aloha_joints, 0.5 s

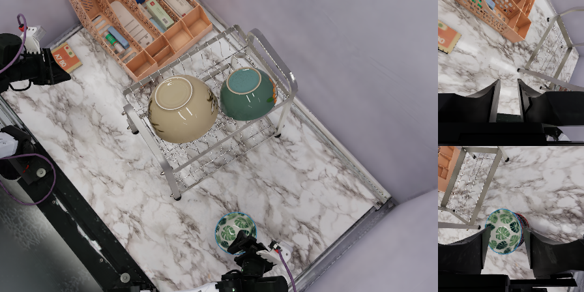R joints -35 87 69 -37 -53 -22, 348 -386 201, 73 46 -50, 29 -87 -39, 62. L joints 20 52 59 -50 19 -29, 250 324 241, 75 -5 -65, 42 -73 54, 35. Camera 222 -401 1592, 16 19 -97, 75 -66 0
[0.354, 0.909, 1.023, -0.866, 0.327, -0.509, 0.41, -0.607, 1.511, 1.197, -0.640, -0.917, -0.387, 0.73]

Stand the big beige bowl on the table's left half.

[0.354, 0.909, 1.023, -0.866, 0.327, -0.509, 0.42, -0.377, 1.503, 1.496, -0.897, -1.156, -0.411, 0.74]
